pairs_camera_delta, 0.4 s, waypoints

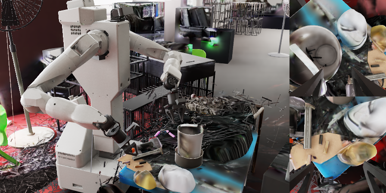R -64 264 1435, 53 68 51, 42 31 -85, 89. L 174 129 1533, 17 97 -17, -95 11 -30, 49. Camera 1381, 0 -94 -34

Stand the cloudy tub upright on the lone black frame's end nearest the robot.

R: position x=+1 y=-2 z=-1 rotation rx=-0.3 ry=+0.3 rz=-0.3 grip=-1 | L: position x=+11 y=+74 z=-25 rotation rx=-0.4 ry=+0.2 rz=+0.1 grip=+1
